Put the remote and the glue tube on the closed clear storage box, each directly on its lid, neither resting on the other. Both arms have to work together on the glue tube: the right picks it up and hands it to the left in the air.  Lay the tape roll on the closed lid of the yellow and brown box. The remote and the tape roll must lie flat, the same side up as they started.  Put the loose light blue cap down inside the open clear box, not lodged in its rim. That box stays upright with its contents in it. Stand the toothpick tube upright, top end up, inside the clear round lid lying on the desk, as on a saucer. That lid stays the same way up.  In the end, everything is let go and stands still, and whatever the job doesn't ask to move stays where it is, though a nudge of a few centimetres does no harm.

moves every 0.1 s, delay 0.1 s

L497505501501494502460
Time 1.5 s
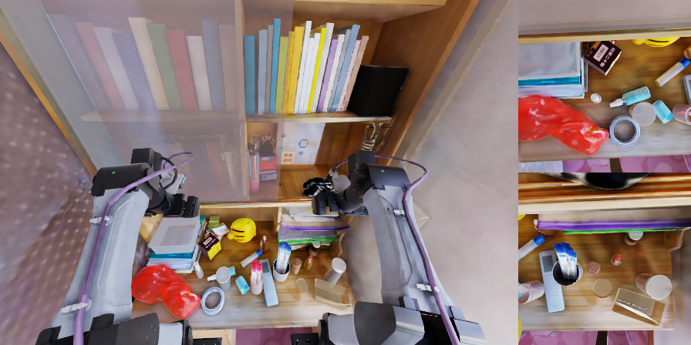C535 R565606347496588547600503504093 L439605342500587549600499502093

L495511501501488504460
L497527499501479505476
L500536497501472505500
L503548496502467505500
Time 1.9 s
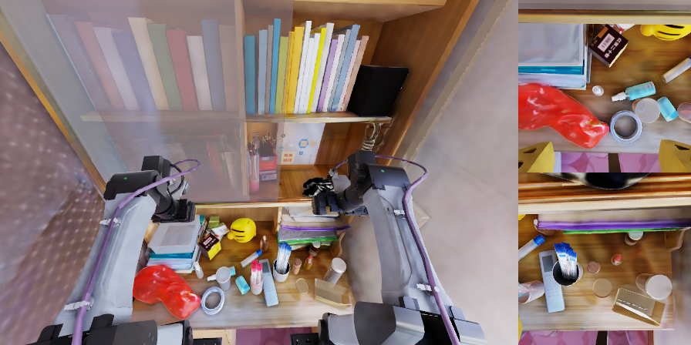C535 R565606347496588547600503504093 L441616340492590542599503513051

L504555498504464505500
L505563499505463505500
L506565501507463506500
L507565500510464506500
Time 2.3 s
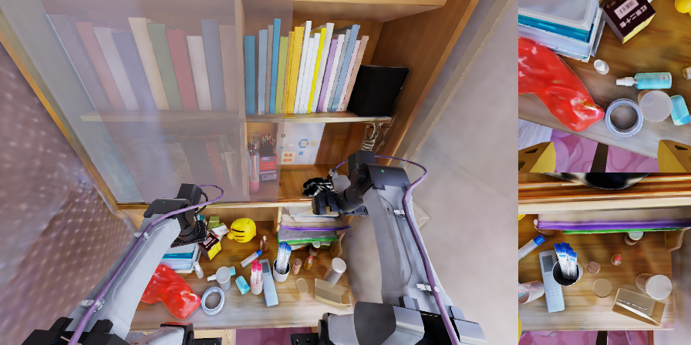C535 R565606347496588547600503504093 L446640335477593530592510539051

L508566500513465506500
L509569497514467506500
L510569494516468506500
L510567489518470504500
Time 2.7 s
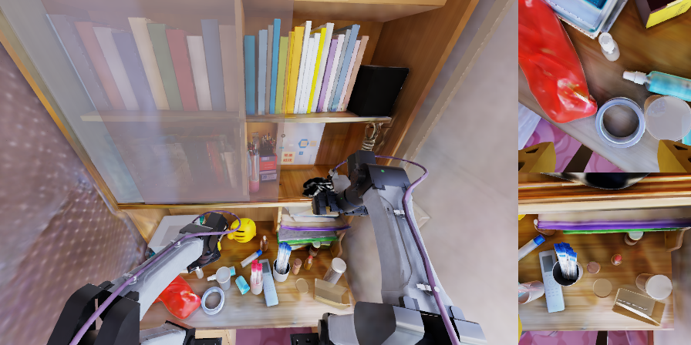C535 R565606347496588547600503504093 L451666329463590523578516561051

L509566486520472503500
L508565481522475501500
L508563479523477500500
L509557482523482498500
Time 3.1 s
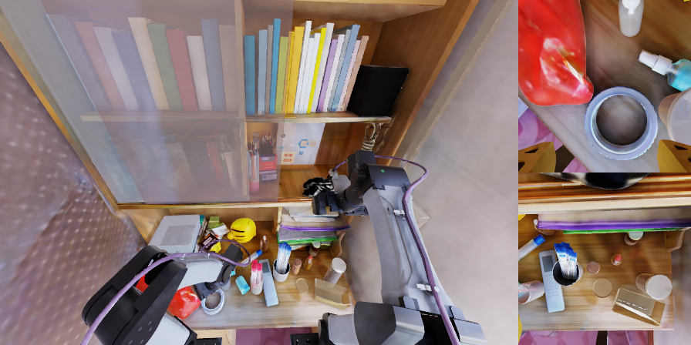C535 R565606347496588547600503504093 L454691318454586523564514576051

L510550488524485496500
L507543495522490497500
L504538499519493498500
L497528505513495499500
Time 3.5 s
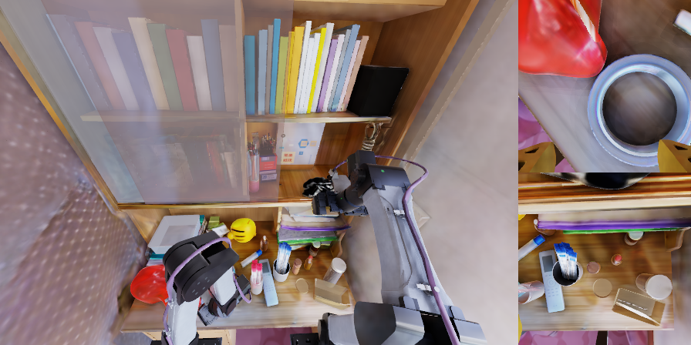C535 R565606347496588547600503504093 L455708310452583529558506581051

L492520508509497501500
L489512508505497502500
L484509503501498505500
L485504501500499506500
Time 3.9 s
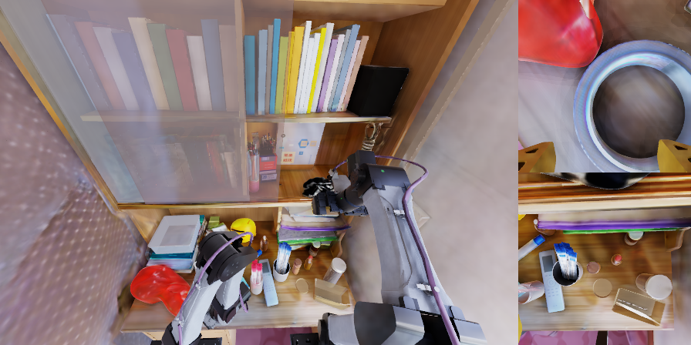C535 R565606347496588547600503504093 L455715312453583531555499584051

L488500500500501507500
L490498500500501506500
L490497499500501507500
L489497498499501507500
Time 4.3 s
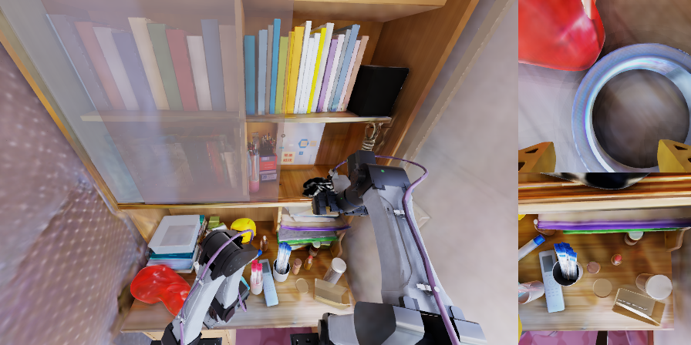C535 R565606347496588547600503504093 L455716312454583532555498584051

L488497497499501507500
L490497497499501506500
L492497497499500505500
L494498497499500504500
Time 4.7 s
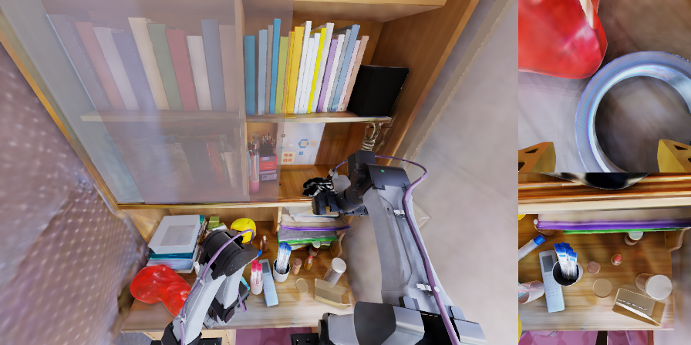C535 R565606347496588547600503504093 L453715312451581533555500583051

L495499497498500503500
L496500497
L498500498
hold
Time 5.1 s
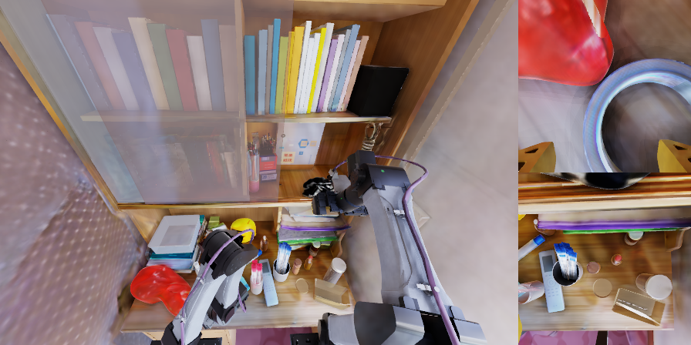C535 R565606347496588547600503504093 L452715312449580532555502583051

hold
hold
hold
hold
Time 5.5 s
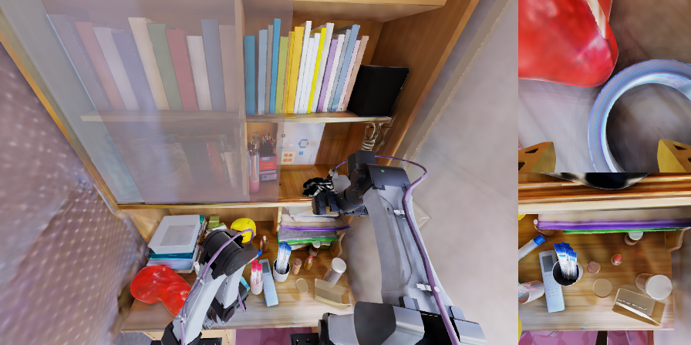C535 R565606347496588547600503504093 L451715311448580531555503583051

L501503502502500498500
L501506504503500497500
L500508505503499497500
L501508506504499497500
L501507507504500497500
L502507508504500496500
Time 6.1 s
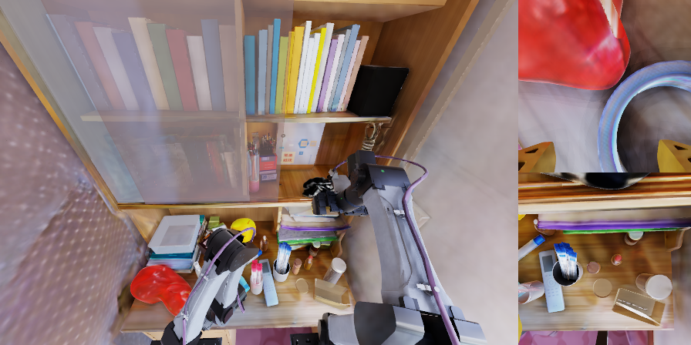C535 R565606347496588547600503504093 L449717310447580530555505584051

L502506509505500496500
L502506510505500496500
L503506509505501496500
L502506509505500497500
